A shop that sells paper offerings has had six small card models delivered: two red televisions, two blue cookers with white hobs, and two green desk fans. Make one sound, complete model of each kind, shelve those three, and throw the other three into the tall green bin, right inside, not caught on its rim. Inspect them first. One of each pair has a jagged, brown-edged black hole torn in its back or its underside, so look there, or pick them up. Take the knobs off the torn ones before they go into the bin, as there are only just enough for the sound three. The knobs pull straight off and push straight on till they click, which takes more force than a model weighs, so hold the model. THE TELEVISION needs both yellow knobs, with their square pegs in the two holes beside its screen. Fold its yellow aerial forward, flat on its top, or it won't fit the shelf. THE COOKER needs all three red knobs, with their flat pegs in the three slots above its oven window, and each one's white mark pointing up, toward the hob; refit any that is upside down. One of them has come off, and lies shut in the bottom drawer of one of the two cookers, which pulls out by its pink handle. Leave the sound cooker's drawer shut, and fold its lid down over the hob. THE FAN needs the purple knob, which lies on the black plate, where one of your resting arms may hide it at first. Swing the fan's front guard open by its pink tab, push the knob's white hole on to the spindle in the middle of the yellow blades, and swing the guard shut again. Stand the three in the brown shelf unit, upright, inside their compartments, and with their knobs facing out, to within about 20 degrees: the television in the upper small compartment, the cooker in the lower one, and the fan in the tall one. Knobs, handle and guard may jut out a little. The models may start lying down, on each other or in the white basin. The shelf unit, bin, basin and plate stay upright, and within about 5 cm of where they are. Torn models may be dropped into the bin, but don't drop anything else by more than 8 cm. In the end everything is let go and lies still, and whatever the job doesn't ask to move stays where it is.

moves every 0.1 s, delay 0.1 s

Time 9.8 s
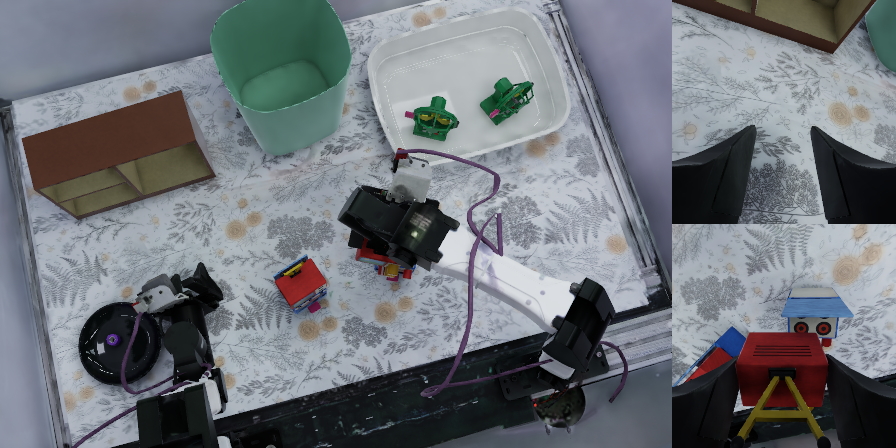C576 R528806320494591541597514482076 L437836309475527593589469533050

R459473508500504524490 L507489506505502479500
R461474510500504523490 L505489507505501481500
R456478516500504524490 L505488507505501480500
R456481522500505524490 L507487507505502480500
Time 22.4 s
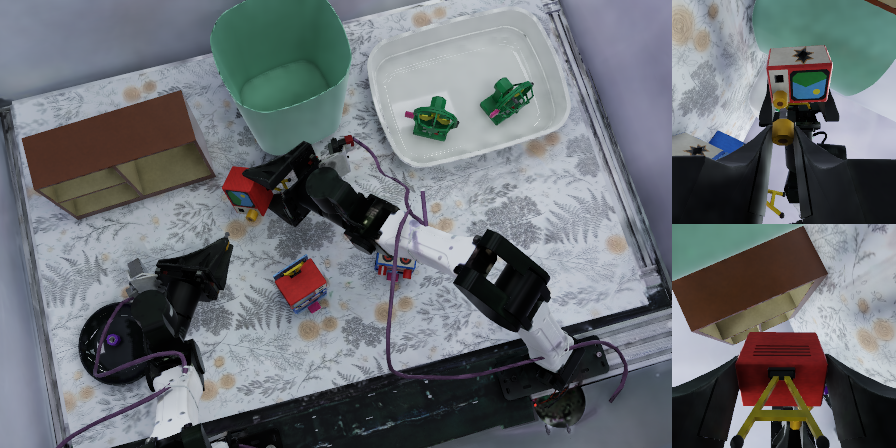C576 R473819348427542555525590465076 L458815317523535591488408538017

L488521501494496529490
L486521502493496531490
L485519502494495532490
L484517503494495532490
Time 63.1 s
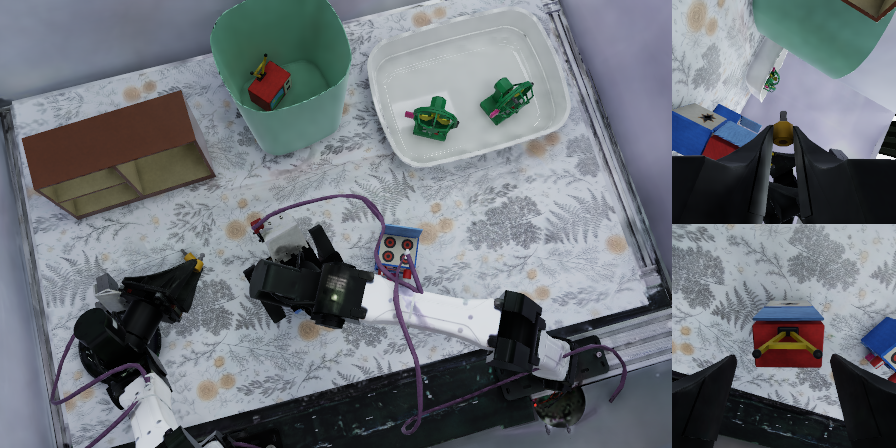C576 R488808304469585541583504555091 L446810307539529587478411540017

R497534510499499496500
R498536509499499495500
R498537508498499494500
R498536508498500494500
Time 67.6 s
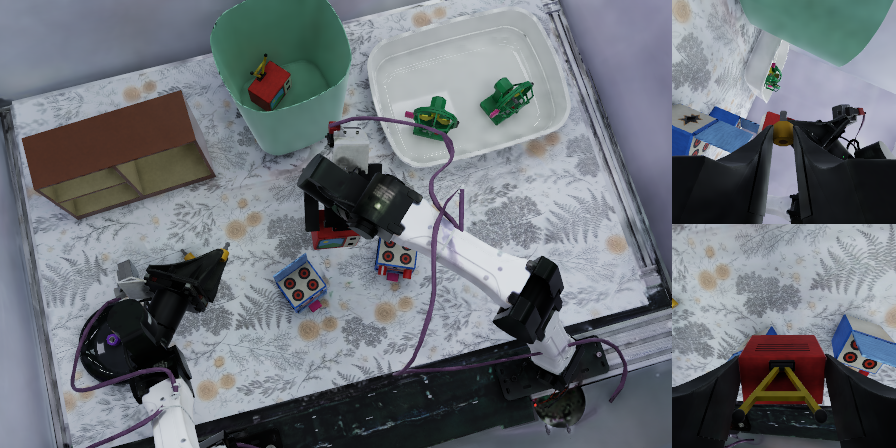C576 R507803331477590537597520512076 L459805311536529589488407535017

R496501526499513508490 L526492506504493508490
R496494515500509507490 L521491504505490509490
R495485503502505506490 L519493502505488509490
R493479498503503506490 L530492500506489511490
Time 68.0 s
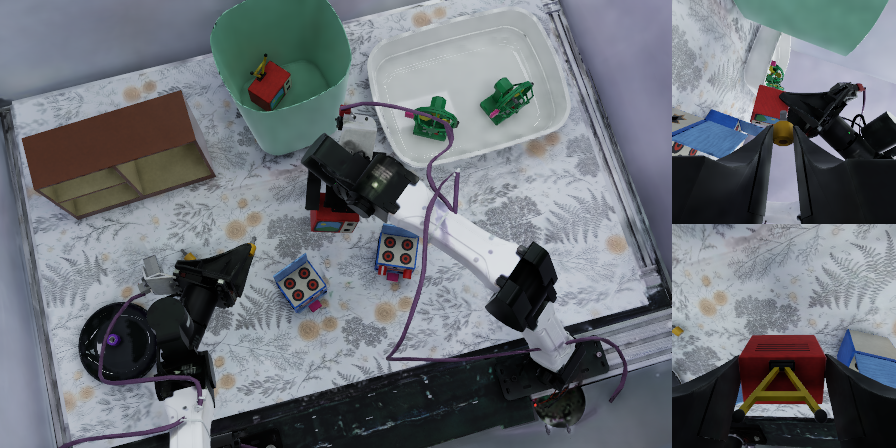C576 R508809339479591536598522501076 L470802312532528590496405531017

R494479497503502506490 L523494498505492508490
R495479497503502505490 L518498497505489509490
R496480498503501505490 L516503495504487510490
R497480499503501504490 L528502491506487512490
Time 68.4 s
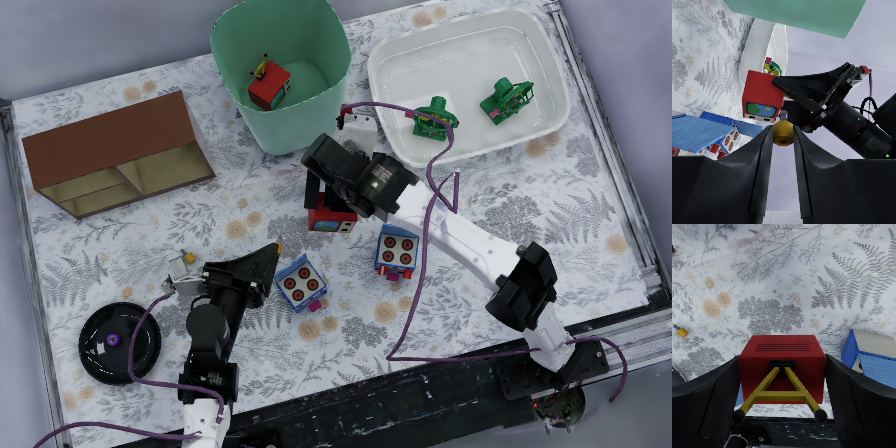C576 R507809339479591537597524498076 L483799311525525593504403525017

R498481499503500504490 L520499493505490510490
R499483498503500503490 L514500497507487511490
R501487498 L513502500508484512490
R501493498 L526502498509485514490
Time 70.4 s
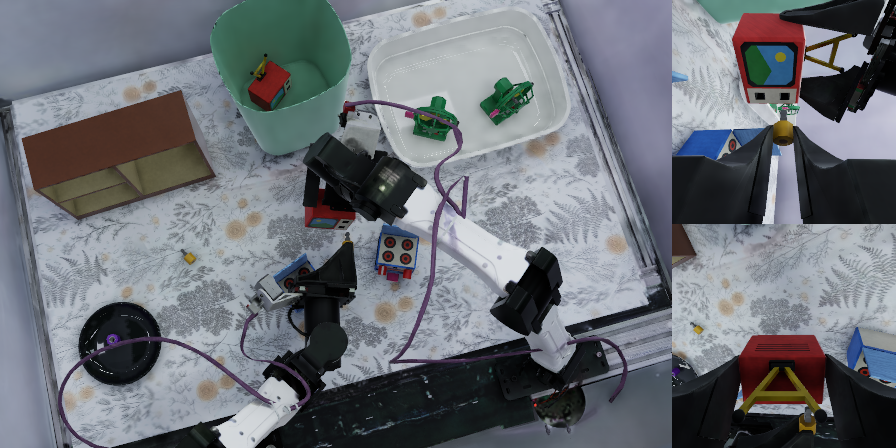C576 R507803338475588540596528499076 L510803312502513599527405512017

R500504500 L500495503
R500504500 L500495503
R500503500 L499495503
R499502500 L499495503
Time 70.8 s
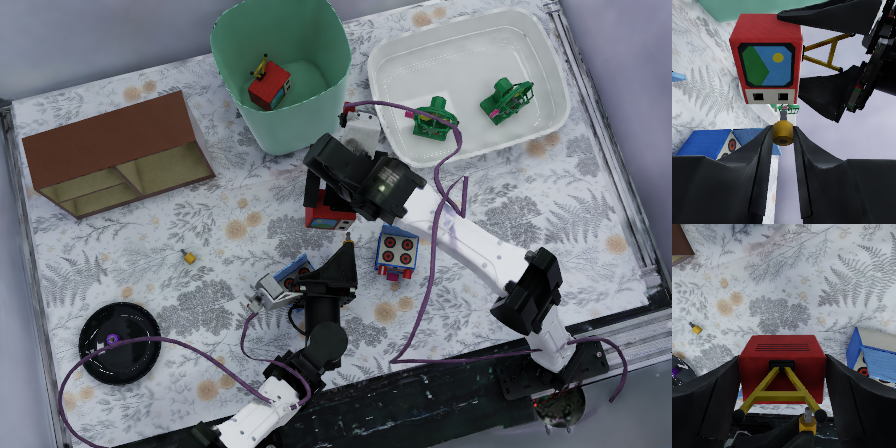C576 R507804338476589540596527498076 L510802313502512599528405511017

L499497502
hold
hold
hold
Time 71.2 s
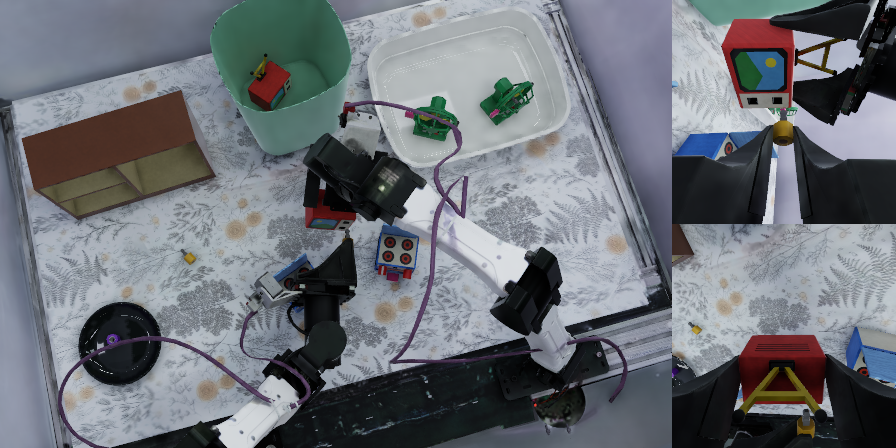C576 R507804338476589539596527498076 L510801313502511599528405510017

hold
hold
hold
hold
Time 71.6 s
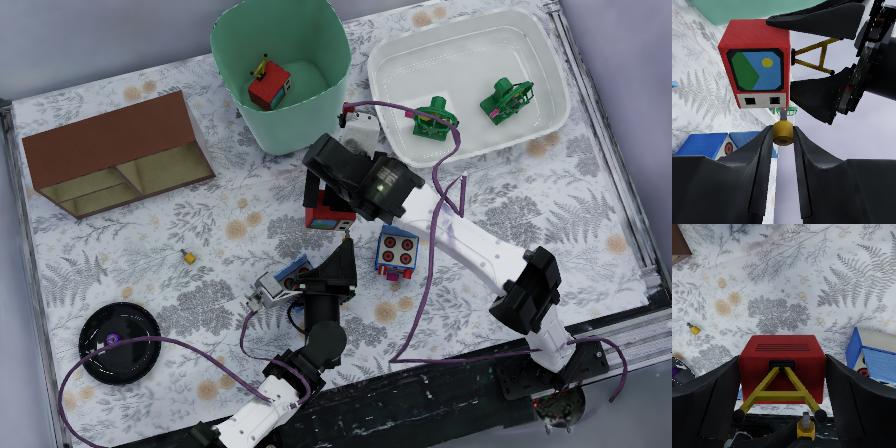C576 R507804338476589539596527498076 L510801313502511599528405510017

L499504497499498499490
L498506494498497499490
L498507493497496499490
L498507493497497499490
L498507494497497499490
L497506495498498500490
L497505495
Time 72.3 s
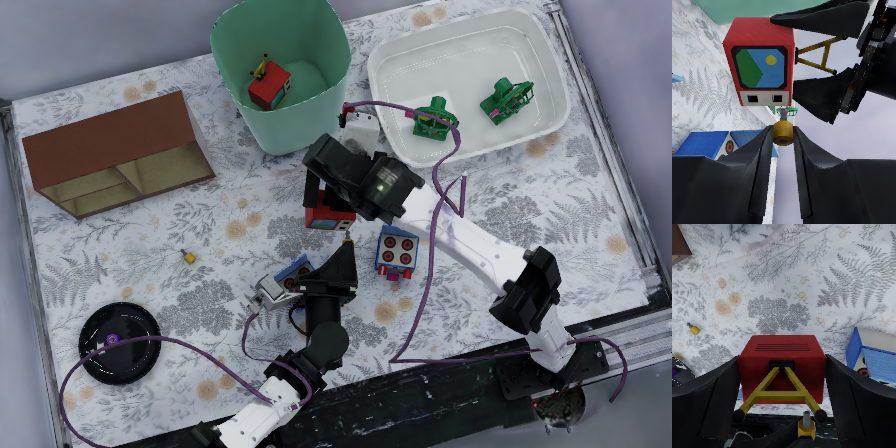C576 R507804338476589539596527498076 L510802313500512599527404512017

L497505498
L497505501
L498505503
L499505505
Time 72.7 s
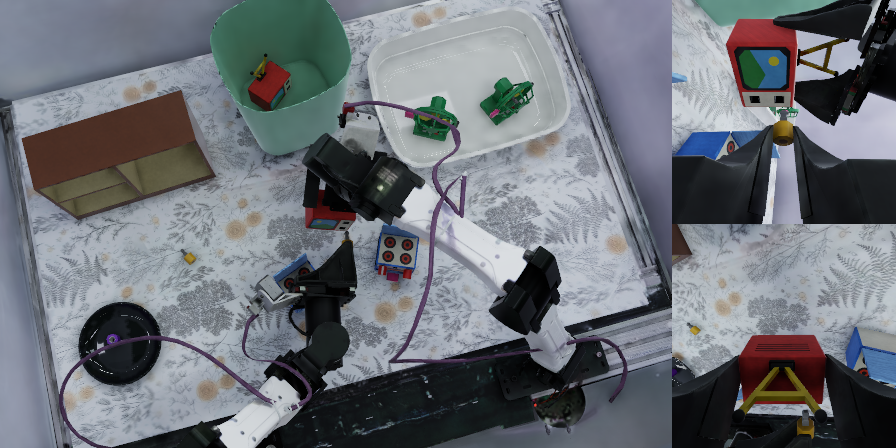C576 R507804338476589539596527498076 L509802313500513599527404512017

L499505508
L499504509
L499501508
L500498505
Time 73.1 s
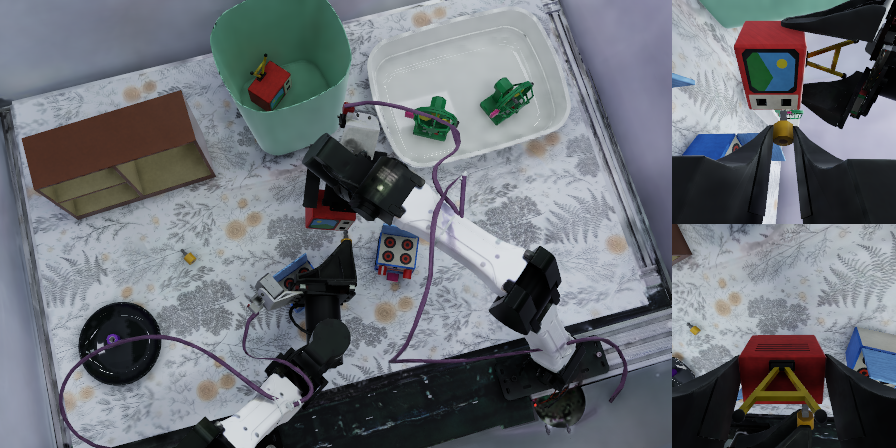C576 R507804338476589539596527498076 L509804314498514599528405514017

L501498504
L501498504
L501497504
L501498503
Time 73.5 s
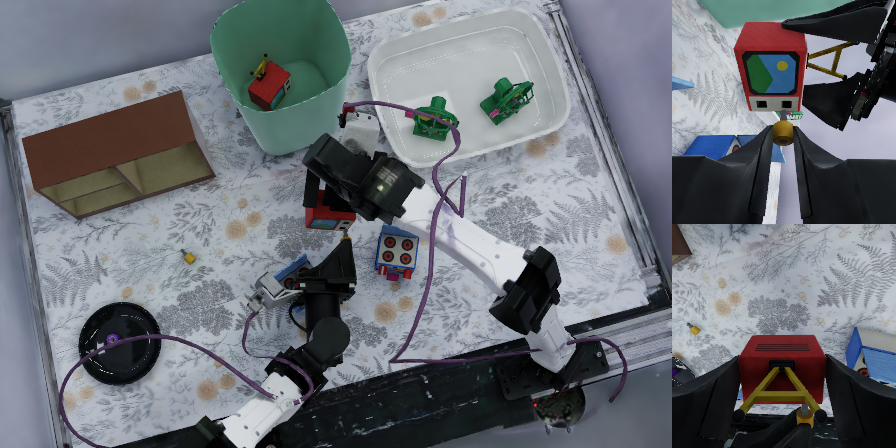C576 R507804338476589539596527498076 L509804314499514599528405514017

L501498502
hold
hold
hold
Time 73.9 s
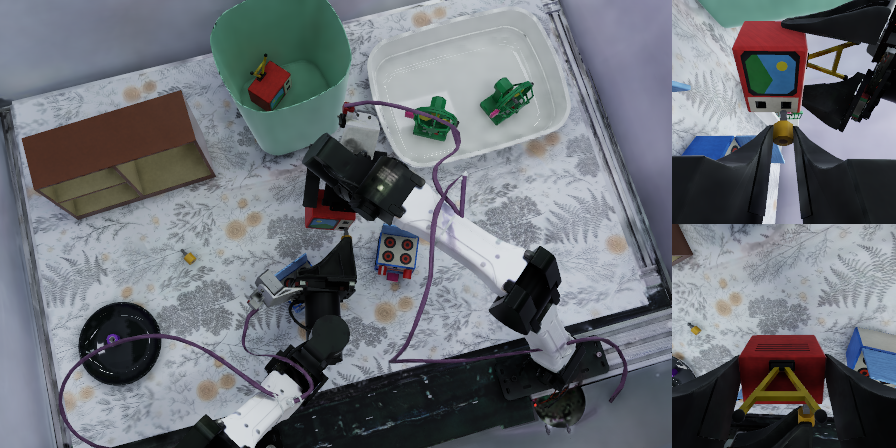C576 R507804338476589539596527498076 L509804315500514599527405514017

hold
hold
hold
hold
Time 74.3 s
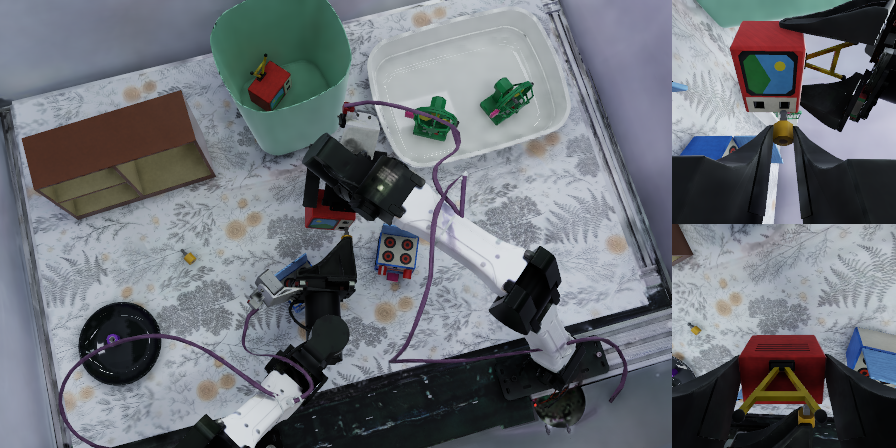C576 R507804338476589539596527498076 L509804315500513599527405513017

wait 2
L499500501
L499500503
L499500504
L500500504
L500500503
L501500502
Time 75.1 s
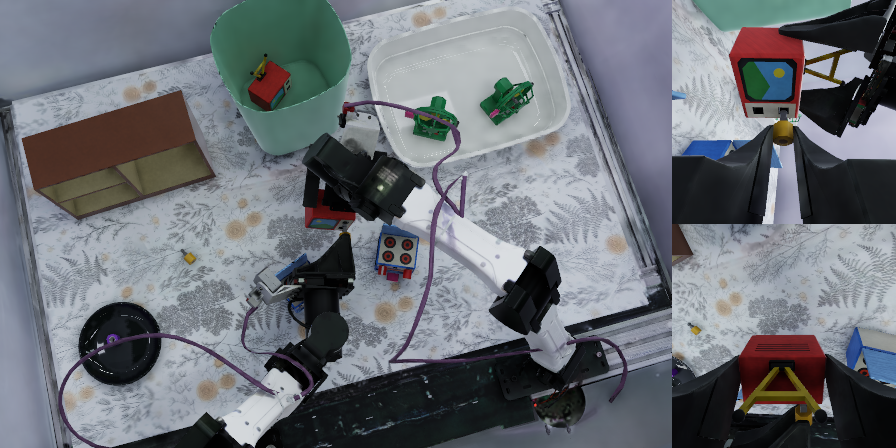C576 R507804338476589539596527498076 L509803316498513599527405513017

L501500502
L501501502
L501501502
L501501502
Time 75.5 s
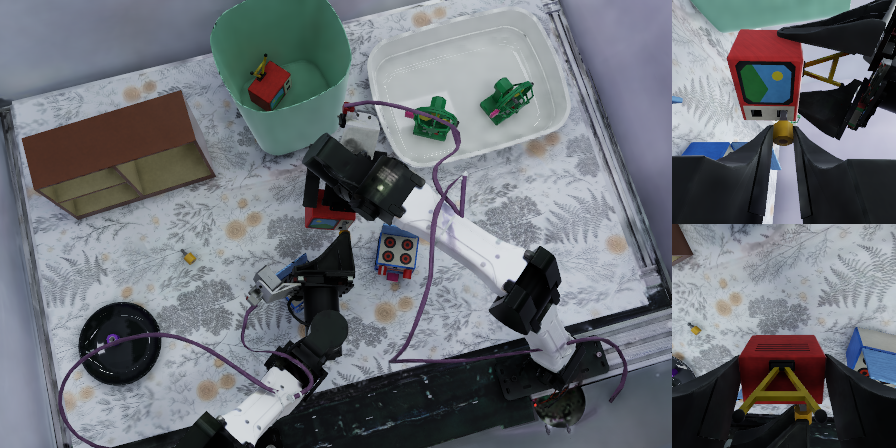C576 R507804339476589539596527498076 L509803317498513599526404513017

L501501503
L500501504
L500501504
L500502506
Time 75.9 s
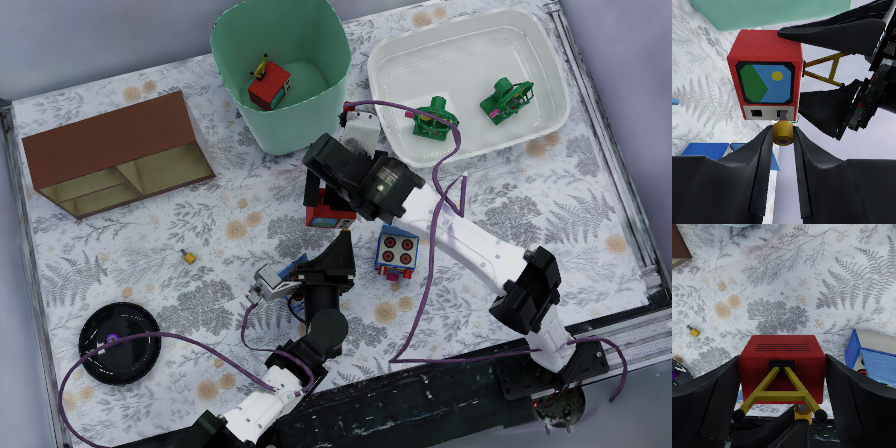C576 R507804339477588541597526498076 L509803318499513599526404513017

R499500498 L500502507
R498500497 L499502509
R498500495 L499502510
R497501493 L499503510
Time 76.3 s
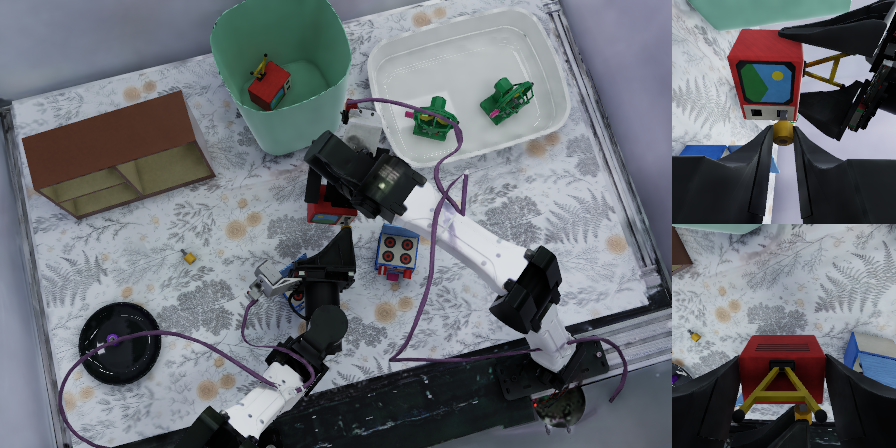C576 R508804341477588542596526497076 L509803319500513599525404513017

R498501492497498501490 L499503511
R498502489496498500490 L498504511
R497503487496497500490 L500500500500500500490
R497503484495497500490 L500500500
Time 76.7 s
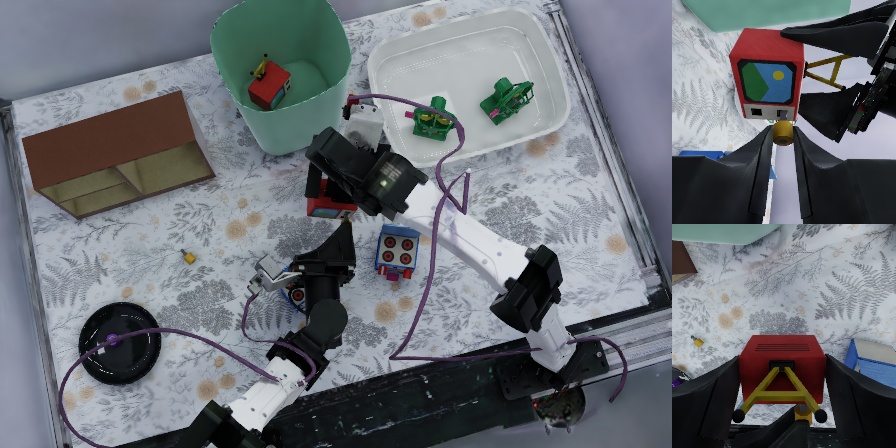C576 R508803343477587545596527497076 L509803321500513599525404512017

R496503483495496500490
R496504483495496500490
R496504483495496500490 L500501490
R496503483495497500490 L499502483499500502490
R496503483495497500490 L499502477
R497503485495497500490 L498503476498500502490
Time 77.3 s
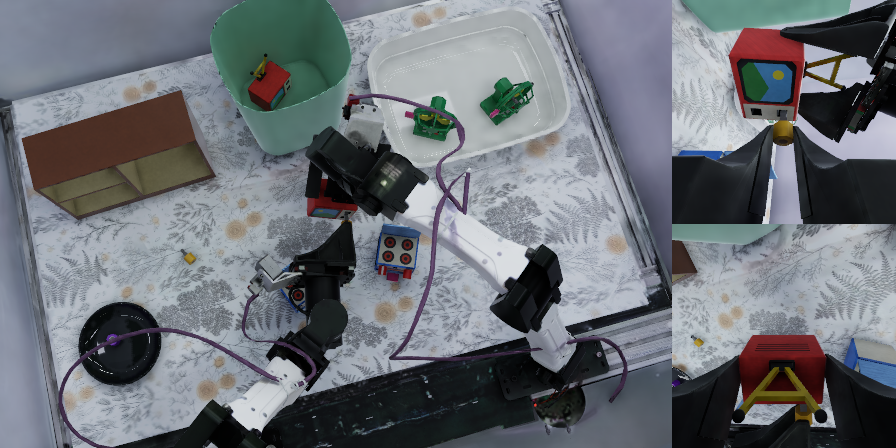C576 R508803342477587543596527497076 L509803320500513599525404512017

R500502493 L497501478
R503500504 L499498481
R504499509502503500490 L500498482
R504499512504504500490 L500498485
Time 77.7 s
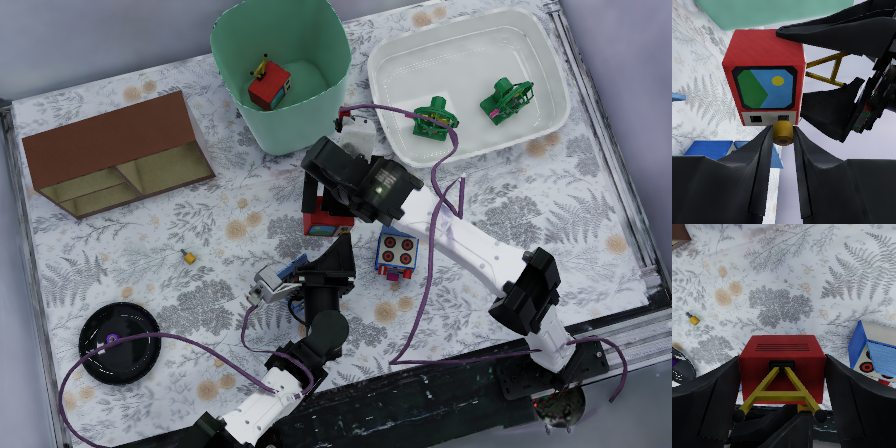C576 R506805336474590535596527501076 L509804316499514599527405514017

R504498512504503500490 L499498487
R503498511504503500490 L499498490
R502498510504502500490 L499499490
R502499509504502500490 L499499493
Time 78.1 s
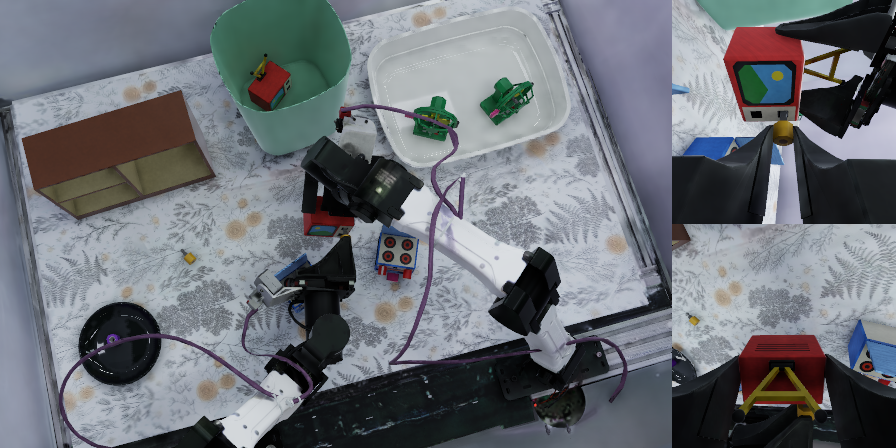C576 R506805336475590537596527500076 L509803315499514599527405514017

R502499507503502500490 L499501496
R502499505 L499503500
R502498503 L499505502
R501498501 L499505502
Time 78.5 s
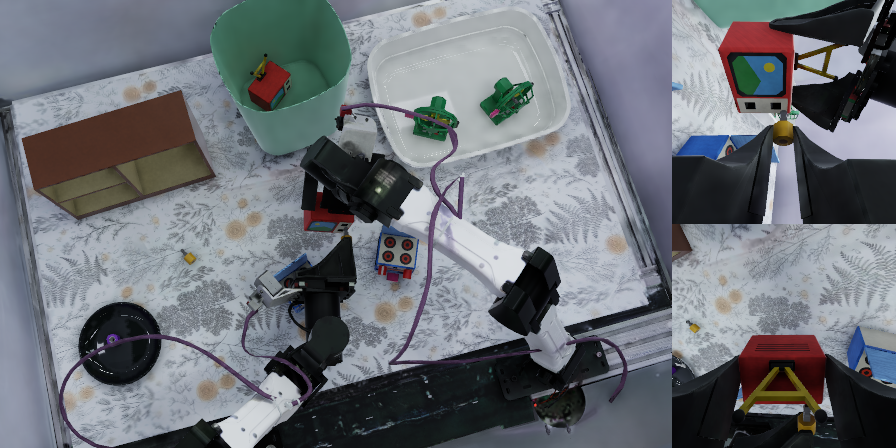C576 R506805338476589539596527499076 L509802314499513599526404513017

R501498500 L499506502
R501498499 L499506501
R501498499 L499506501
R501498499 L500506501
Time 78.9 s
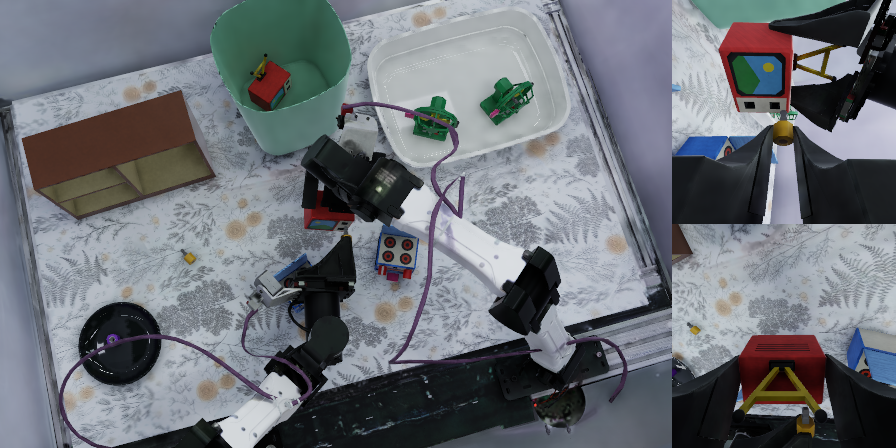C576 R506805338476589539596527499076 L509802315499513599526404513017

R500498499 L500506501
R500497499 L500506501
R500498499 L499504500
R500498499 L499502500
R500498499
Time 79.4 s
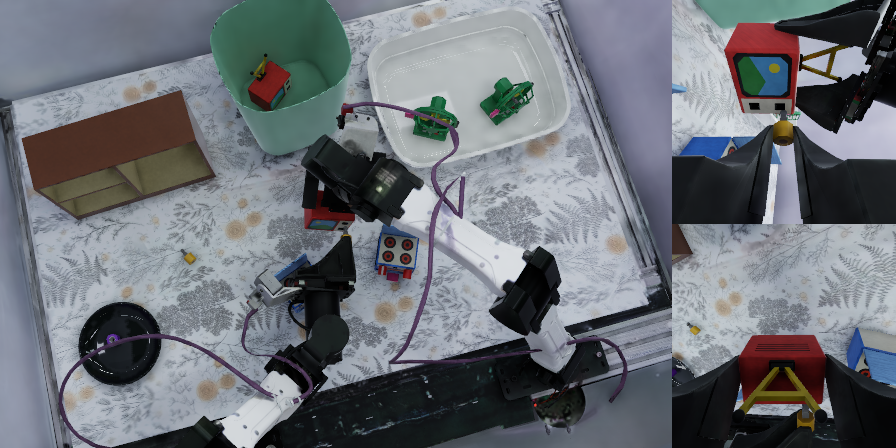C576 R506805338476589539596527499076 L509803315499514599526405513017

hold
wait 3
L499502501
L498503502
L498503503
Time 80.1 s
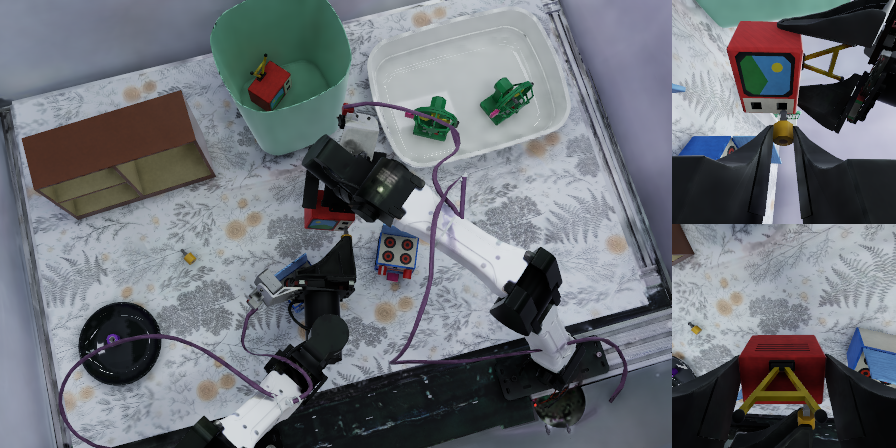C576 R506804338475588540596527499076 L509803315500514599526404513017

L498504503
L499504502
L500503502
L501503502
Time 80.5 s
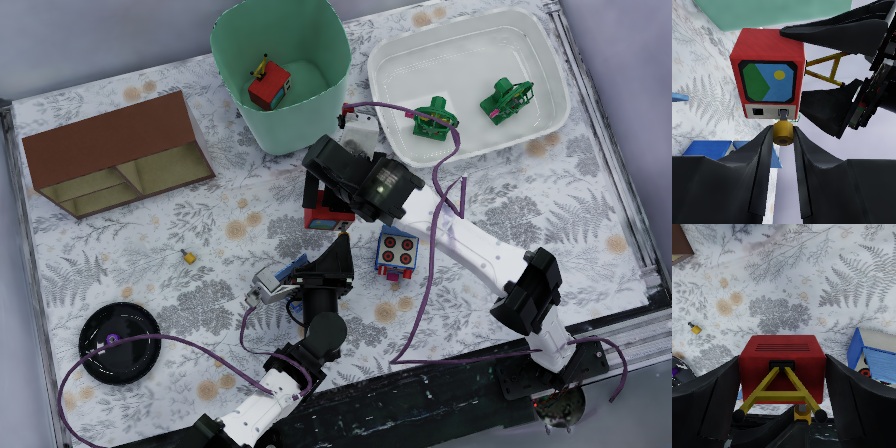C576 R506804338475588540596527499076 L508804316499514599526404514017

L501502502
L500502503
L500501503
L501500504
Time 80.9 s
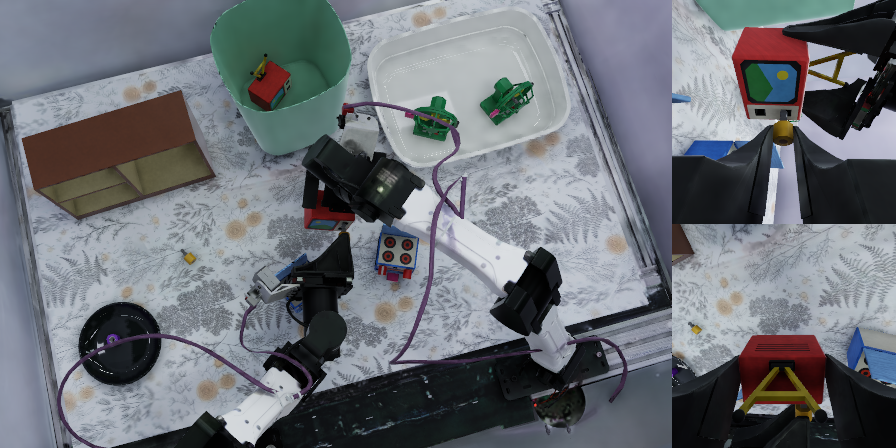C576 R506804338475588540596527499076 L508804317499514599526404514017

L501500504
L501501506
L500501508
L500501510
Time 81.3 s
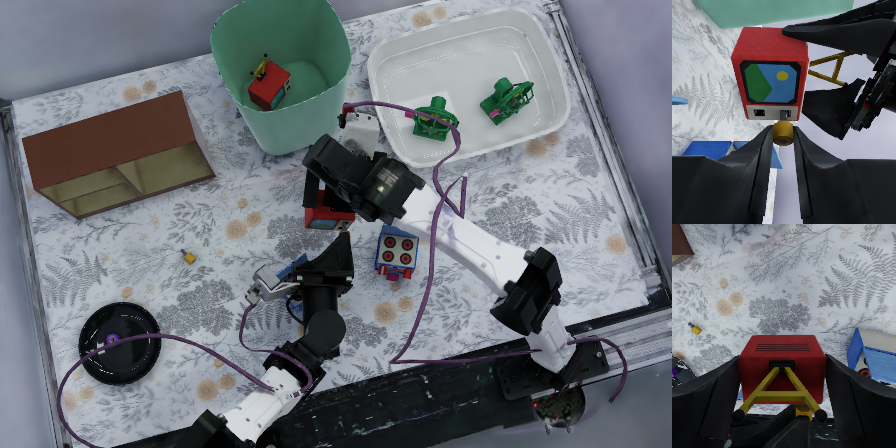C576 R507804338476588540596527499076 L509804317500513599525404513017

R499500498 L499502512
R498500497 L499502513
R498501495 L498502514499498503490
R498501495 L497503514499498503490
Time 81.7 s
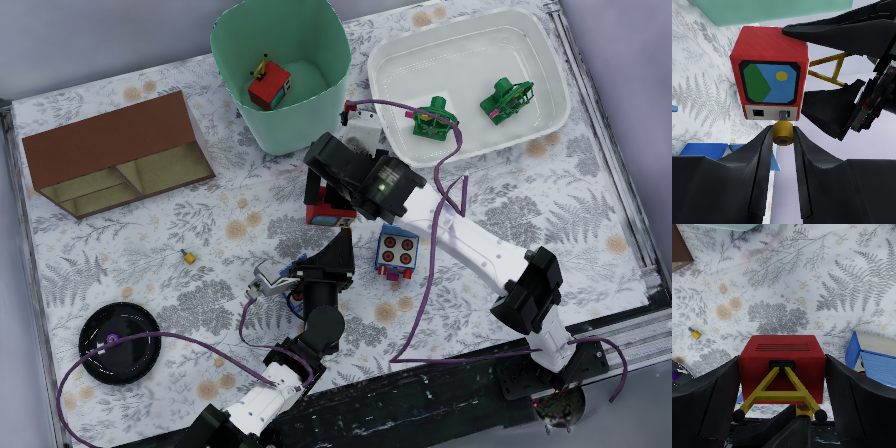C576 R507804340476588541596527498076 L509804319502513599524404512017

R499501497 L496503514499498503490
R500501498 L496503514499498503490
R500501497 L496503512499498504490
R499501495 L496503510498497504490
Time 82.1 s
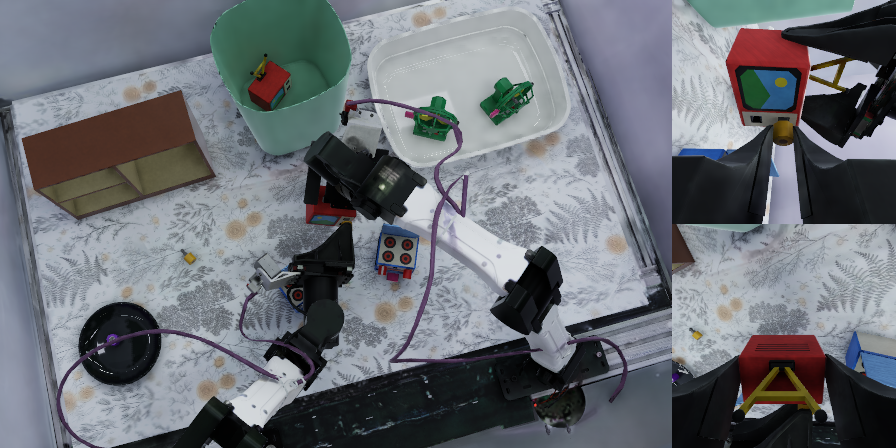C576 R507804340477588542596527497076 L510804321502512599523403511017

R499501493497498500490 L495503508498497504490
R498501493497498500490 L495503507498497504490
R498502493497498500490 L495503507498497504490
R498501493497498500490 L495503507498497504490
R498502493497498500490 L495503507498497504490
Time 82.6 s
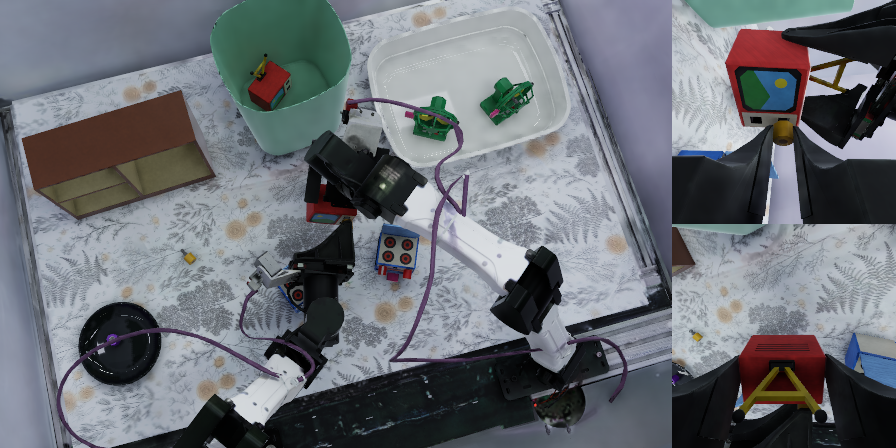C576 R507804340476588541596527498076 L510804322502512599524404511017

R499501496 L496503505498497504490
R499501496 L496503505498497504490
R499502496 L498502502499499502490
R499502496 L500501499500500500490
R499502496 L499501499500500500514
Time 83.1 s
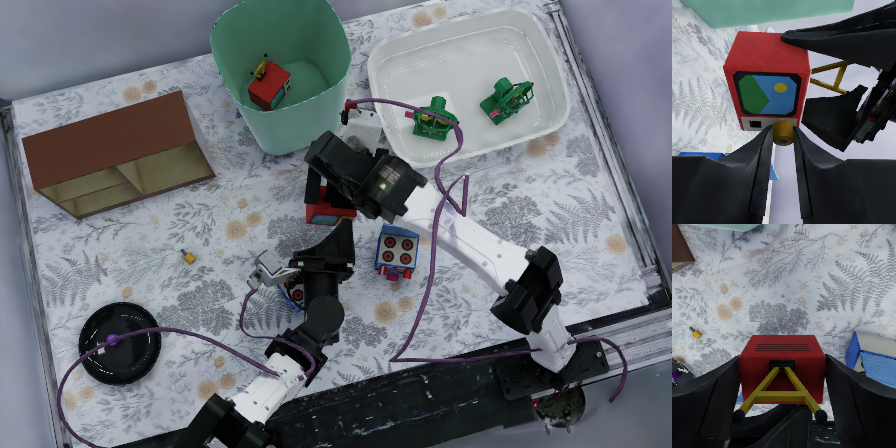C576 R507804340476588541596527498076 L510804323502512599524404511017

R499502496 L499501499500500500512
R499502496 L499501499500500500511
L499502499
L499502499
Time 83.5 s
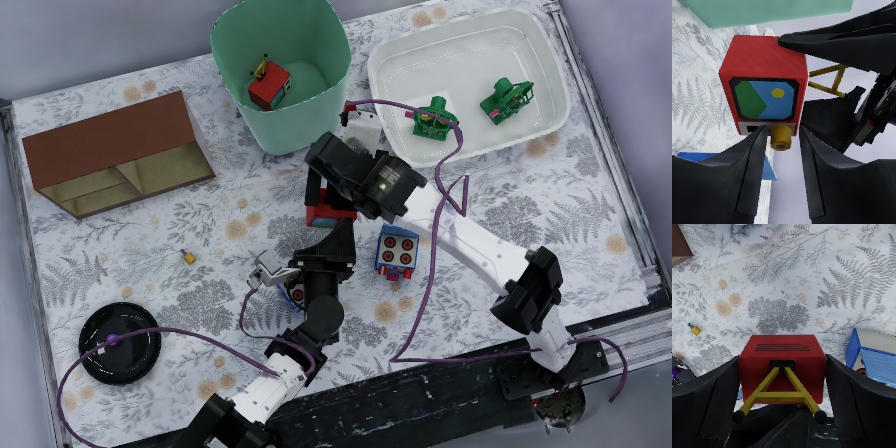C576 R507804339476589539596527498076 L510804323502512599524403511029

L499502499
L500502492
L500501485
L500499471
R500501502 L501494460
R501501507503502500490 L495491466502494506514
R502500513505503500490 L490490477504490512514
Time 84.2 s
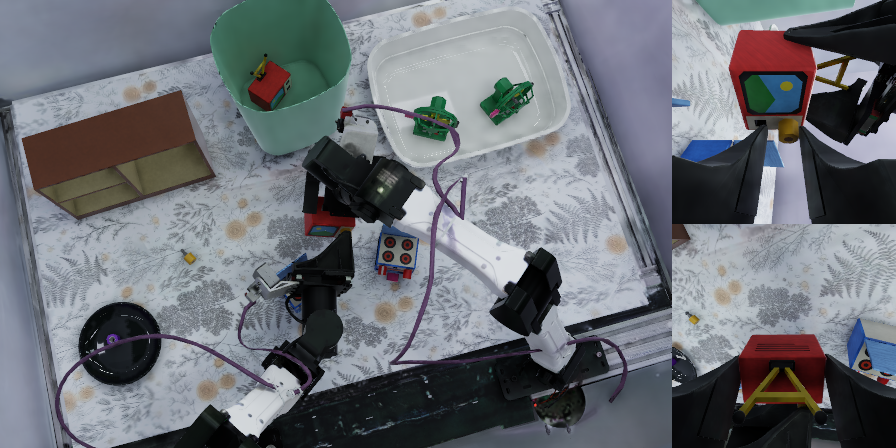C576 R506804335474590535596527500076 L509804314503512599525404511031

R502499514505503500490 L483493488505485519511
R501500512505503500490 L477495490506483523500
R500500510504502500490 L475492489506482524500
R500500509503502500490 L475491489505482525500
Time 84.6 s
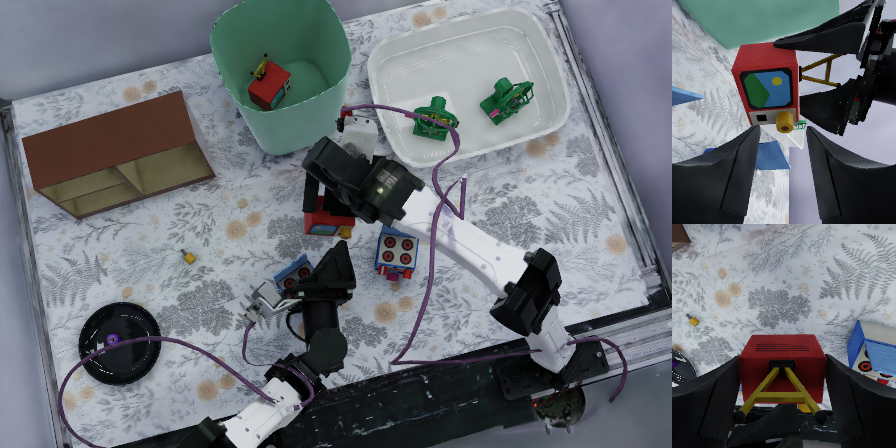C576 R506804336475589537596527500076 L505803312490507599538408510042

R501501506 L472489488504482525500
R501502504 L469488488503482525500
R501502502 L464491486500483525500
R502502501 L461491486498483525500
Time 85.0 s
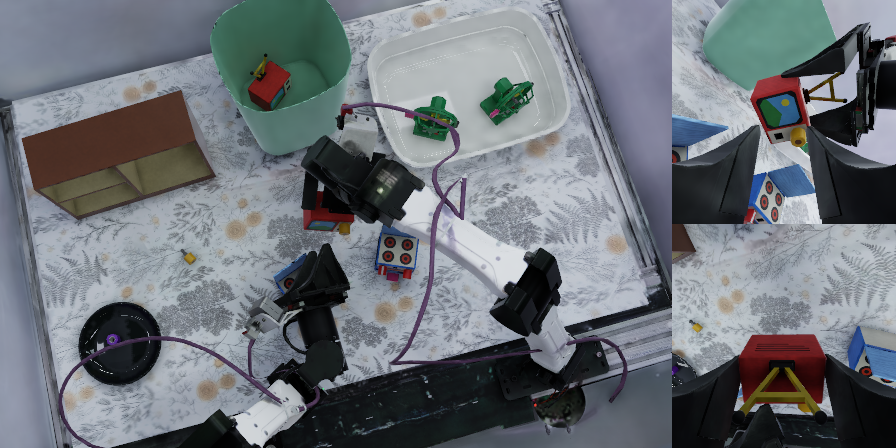C576 R506804338475588540596527500076 L496801310473498596556418514042

R502502501 L457494486496484524500
R501502500 L454497487494485523500
R501502499 L462499490494488518500
R500502498 L463503491493490516500
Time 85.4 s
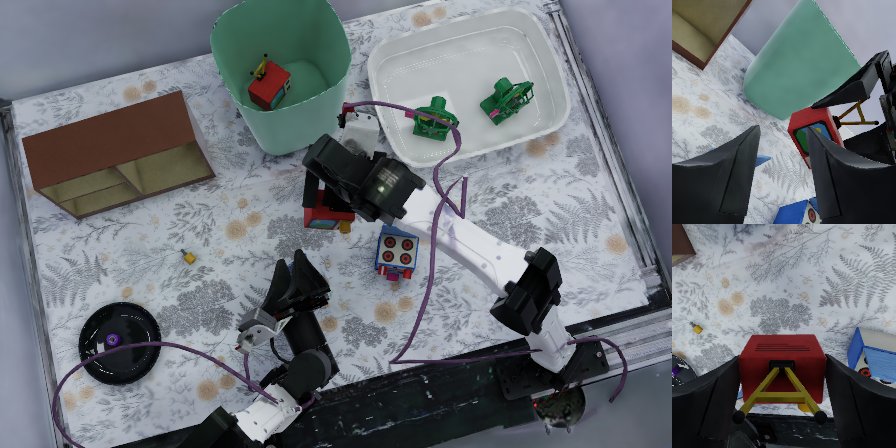C576 R506803338475588540596528499076 L483801308459494591570434527042

R500502498 L464505491493492514500
R500502498 L461509492492492514500
R500502498 L461514493490494513500
R500502498 L465517495489496512500
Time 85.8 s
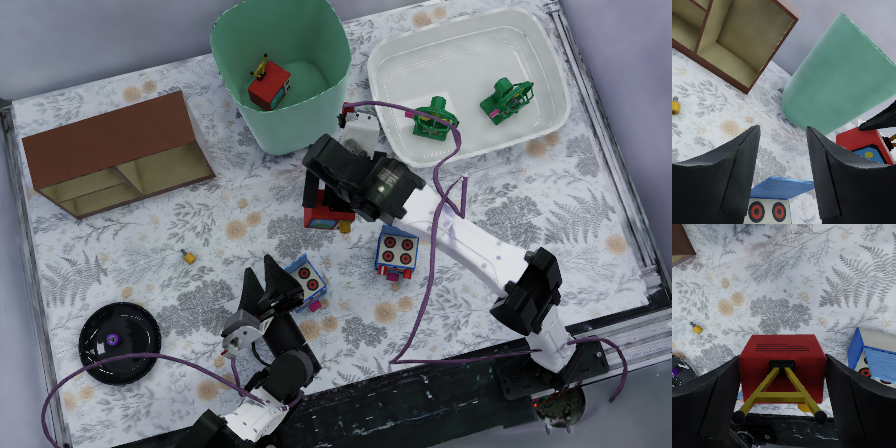C576 R506804338475588540596527499076 L470804305449494586574446540042

R500502498 L467521496488497512500
L472530500484498513500
L476537504481499512500
L481538507481500511500
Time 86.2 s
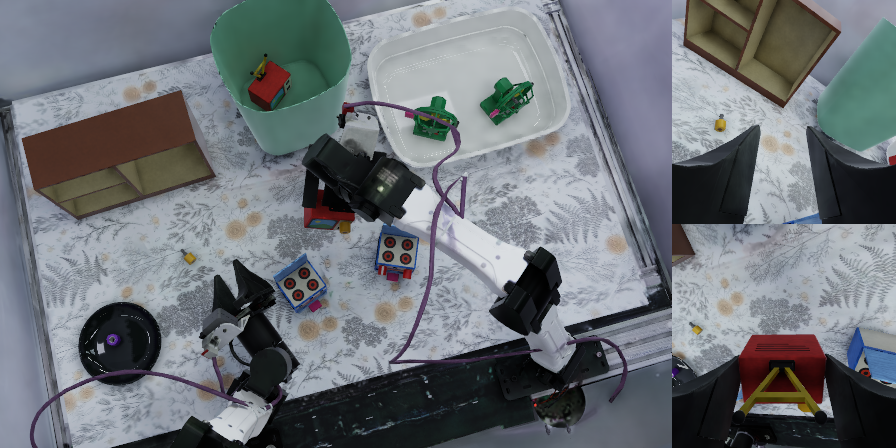C576 R506804338475588540596527499076 L457809304442497581574457552042

L483544508479500510500
L485546509479500508500
L488543509480500507500
L488540510481500505500
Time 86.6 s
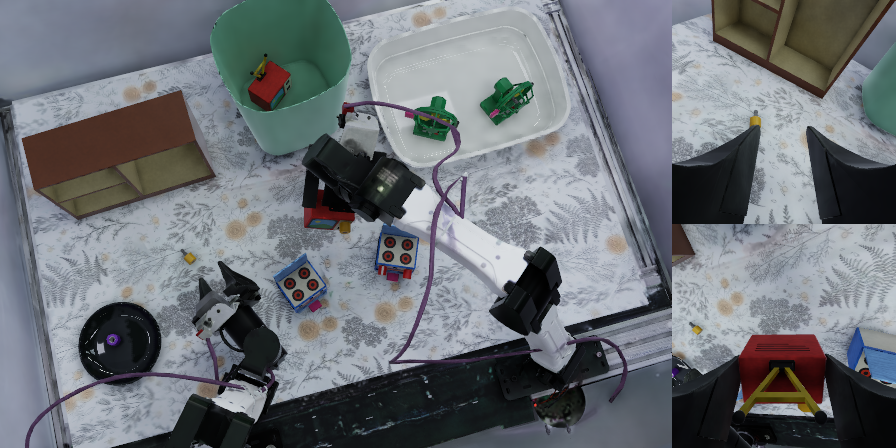C576 R506804338475588540596527499076 L448822305437506578574475562042

L491534512484500504500
L491531512486500503500
L495525510489501502500
L496520509491501501500
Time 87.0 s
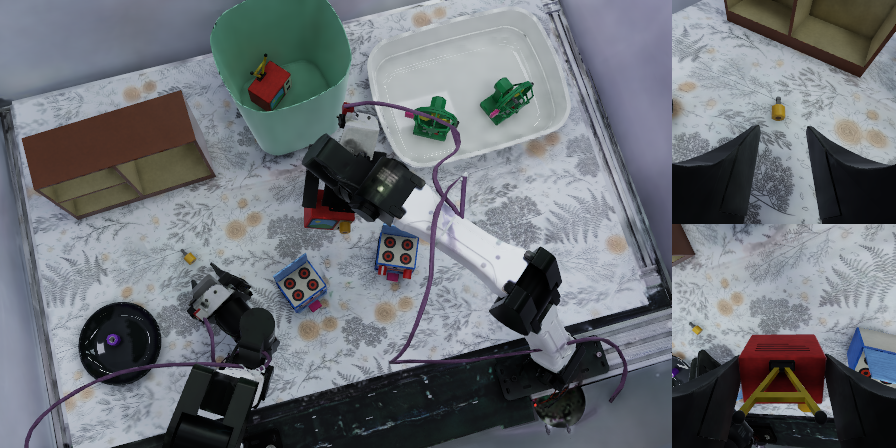C576 R506804338475588540596527499076 L443833307435516574573490567042

L498515509492501501500
L498514509493501501500
L499513507493501501500
L499511506494501501500
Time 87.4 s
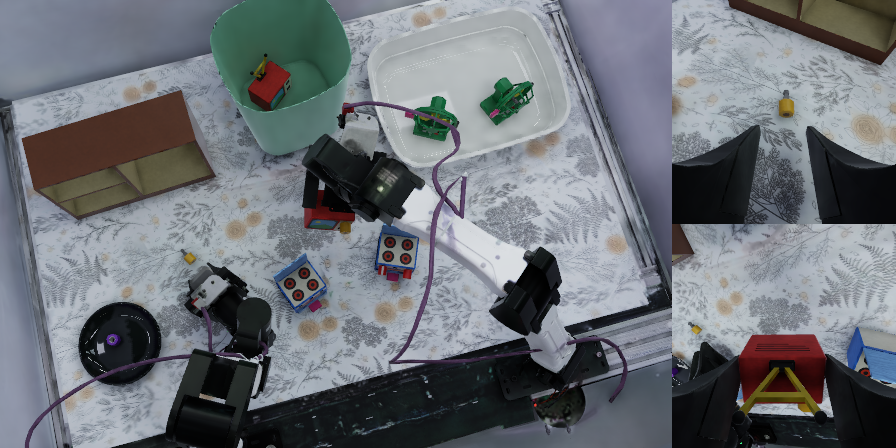C576 R506804338476589539596527499076 L441839308433522571573497569042

L500509506495501501500
L500508506495501501500
L500509506495501501500
L500508506496501501500
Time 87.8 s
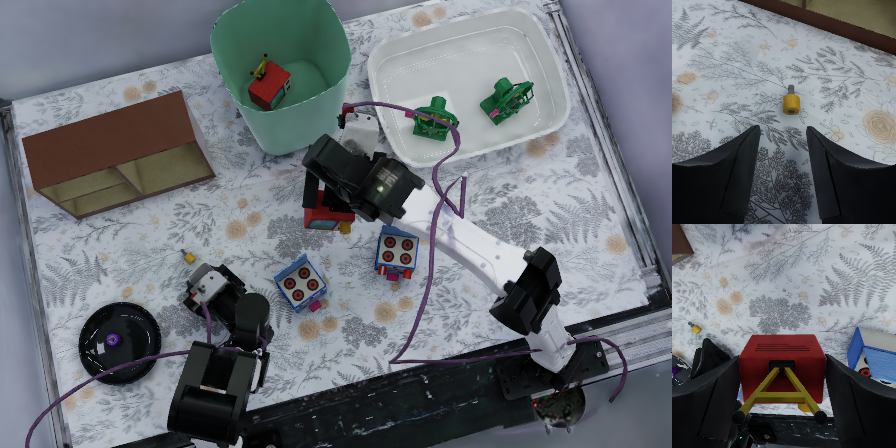C576 R506804338475589539596527499076 L440842308433524570572500569042

L501505506497501501500
L503502505
L504499506
L504498506
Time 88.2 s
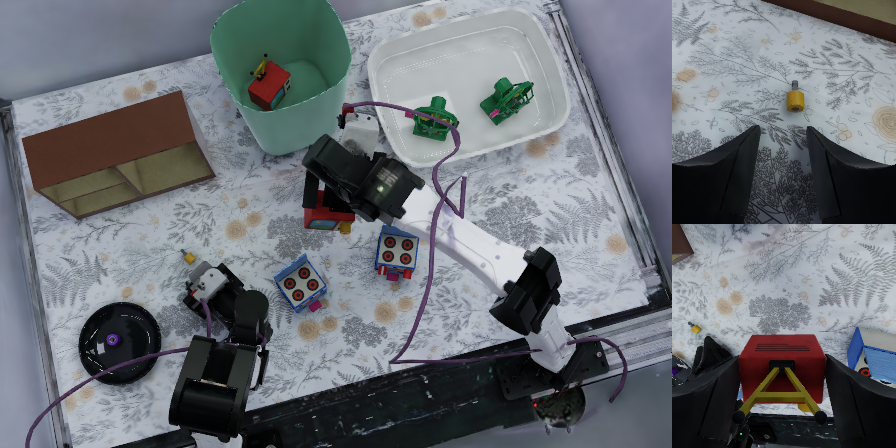C576 R506804338476589539596527499076 L439844308432526569572503569042

L503498506
L503499505
L503500502
L502500500
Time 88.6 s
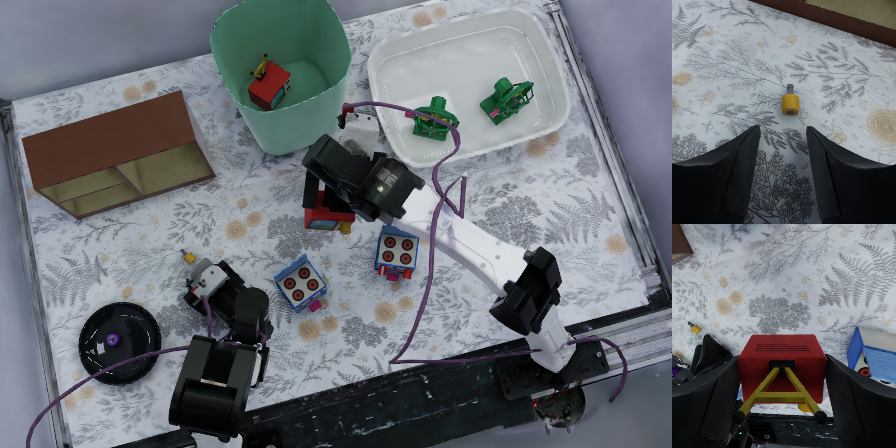C576 R506804338476589539596527499076 L439843309433525570572503569042

hold
hold
hold
L502499501
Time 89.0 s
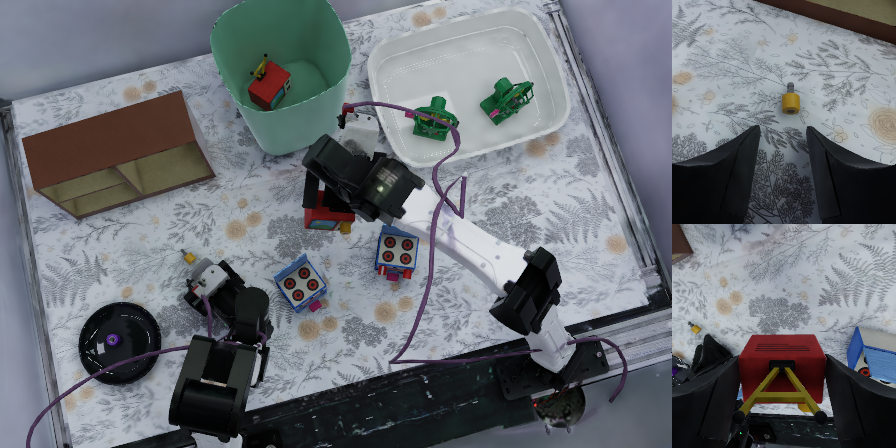C576 R506804338476589539596527499076 L439843309433526569572504569042

hold
L501500505
L500501509501501499500
L495503514
L490506516
L486506513
L486503512
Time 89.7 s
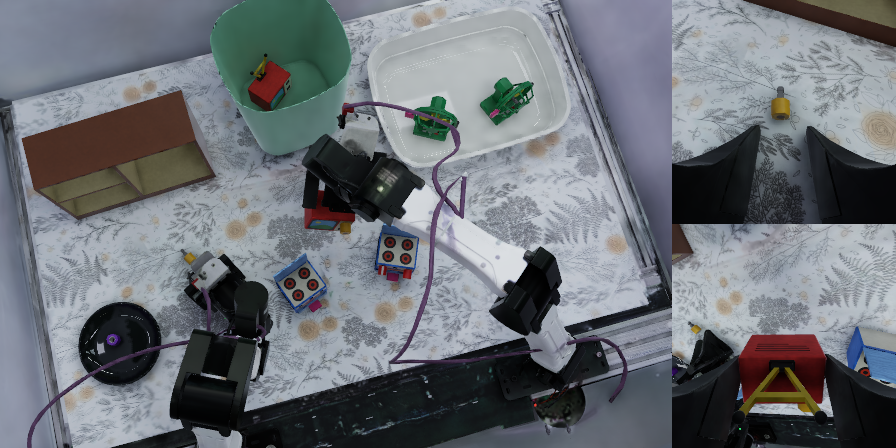C576 R506804338476589539596527499076 L439845313434527570574504568042

L490499510503500500500
L493498509504501500500
L494497507504500500500
L494497505504500500500
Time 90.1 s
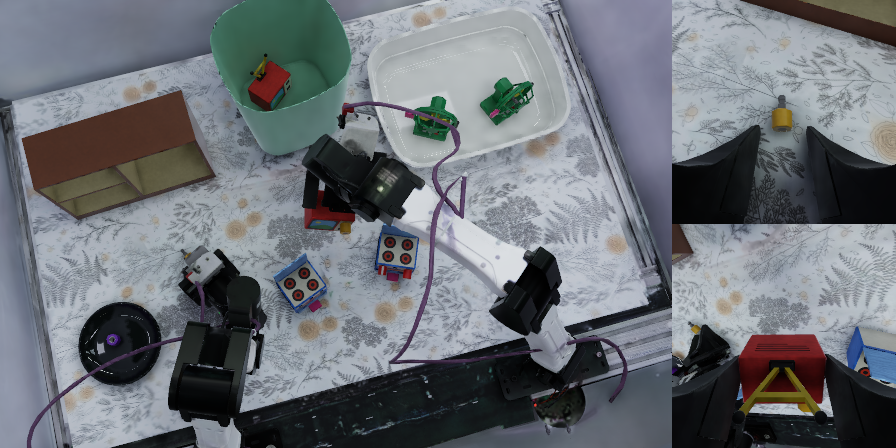C576 R506804338476589539596527499076 L437846315435527571574504567042

L495497504503499500500
L495497504503499499500
L495497503503499499500
L495497503503499499500
